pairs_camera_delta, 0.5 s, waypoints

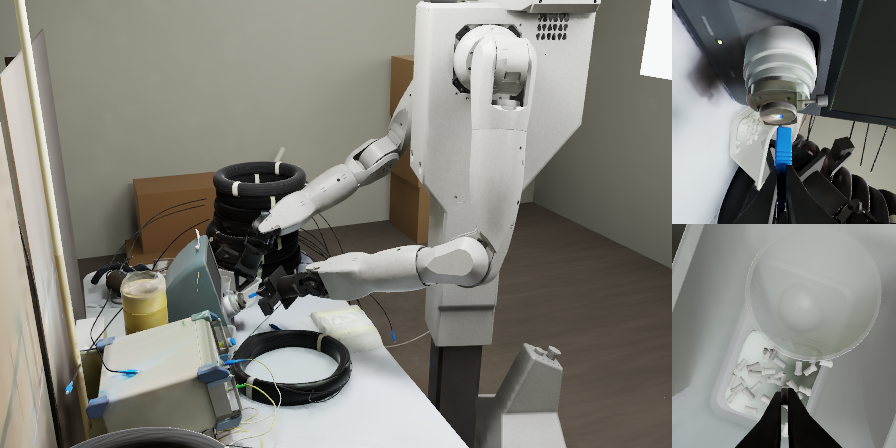R -299 195 2038, -40 83 39, 14 -37 92, 4. L -209 189 1838, -77 20 60, -44 -85 -29, 6. Base. Camera 935, 0 -94 -34

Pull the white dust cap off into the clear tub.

R: position x=+0 y=+1 z=-3 rotation rx=+0.3 ry=+0.0 rz=-0.1 grip=+12 | L: position x=+5 y=-5 z=+10 rotation rx=+0.6 ry=+1.3 rz=+0.3 grip=-6 | base forward=+0 left=+0 turn_left=+0.0
